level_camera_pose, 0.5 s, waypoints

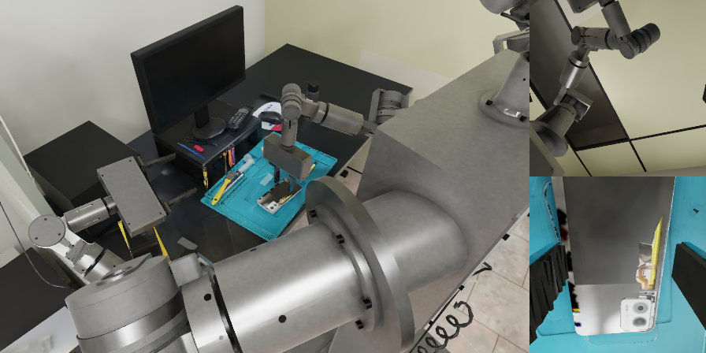R 70 903 826, -3 100 -4, 73 0 -69, 56. L -203 627 603, 77 9 63, -54 -42 73, 96. Camera 958, 0 72 69, 100 -1 0
R518726457497600496573500431056 L449657401577509563446458573096

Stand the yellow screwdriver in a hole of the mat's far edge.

R523714457497600497573500431030
